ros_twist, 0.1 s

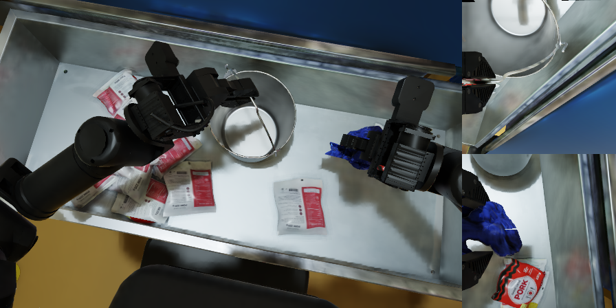R 409 -251 276, 34 -4 -94, -11 -99 0, 60. L 454 20 348, 45 -55 -70, 44 -55 71, 8. Camera 159 3 991, 24 5 -97, 19 -98 0

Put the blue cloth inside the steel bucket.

right_twist: {linear: {x: 0.002, y: -0.009, z: 0.004}, angular: {x: -0.03, y: 0.00, z: 0.01}}
right_gripper: {position: 0.057}
left_twist: {linear: {x: -0.002, y: -0.017, z: -0.024}, angular: {x: 0.01, y: 0.02, z: 0.00}}
left_gripper: {position: 0.000}
